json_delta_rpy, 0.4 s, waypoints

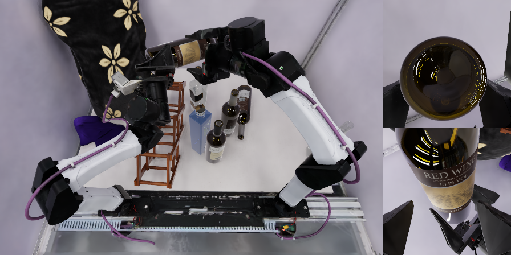R 346 28 465, 73 57 -38, -47 0 -89, 84. L 352 110 451, 93 15 34, -30 -24 92, 74. Camera -112 13 853, 49 3 -87, 1 -100 -3

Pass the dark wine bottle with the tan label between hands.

{"right": {"position": {"x": -1.4, "y": -1.2, "z": -32.4}, "rotation": {"roll": -4.7, "pitch": 5.3, "yaw": -0.7}}, "left": {"position": {"x": 2.6, "y": -1.9, "z": -6.3}, "rotation": {"roll": 1.3, "pitch": 1.0, "yaw": 0.1}, "grip": 0.40}}
